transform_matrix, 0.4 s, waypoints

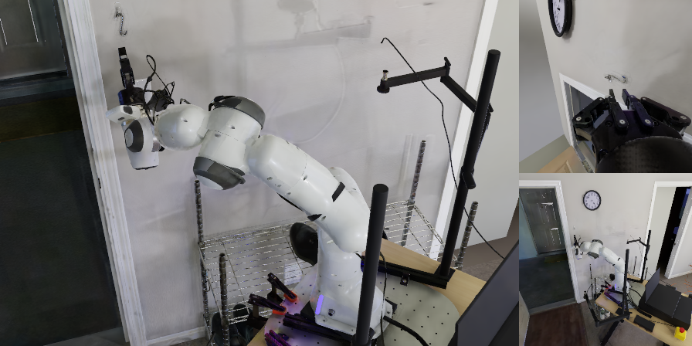R 789 -83 527, 57 -42 70, 52 -47 -71, 24. Camera -508 1083 1397, 45 -65 -61, -82 -57 0
matrix: -0.629 0.525 0.573 0.789 -0.776 -0.466 -0.425 -0.083 0.044 -0.712 0.700 0.527; gripper: 0.024

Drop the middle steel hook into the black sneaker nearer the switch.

matrix: -0.615 0.539 0.576 0.762 -0.788 -0.443 -0.427 -0.071 0.025 -0.716 0.697 0.507
